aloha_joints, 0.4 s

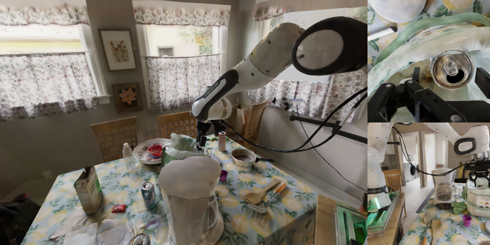R joints 0 28 -12 -107 20 146 -69, 680 -128 223, 23 6 -97, -68 72 -12, 74. Camera 228 477 663, 63 -69 -36, -75 -66 -7
[-0.006, 0.488, -0.216, -1.864, 0.352, 2.550, -1.207, 0.84]

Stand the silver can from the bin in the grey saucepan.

[-0.015, 0.518, -0.207, -1.840, 0.359, 2.532, -1.214, 0.84]
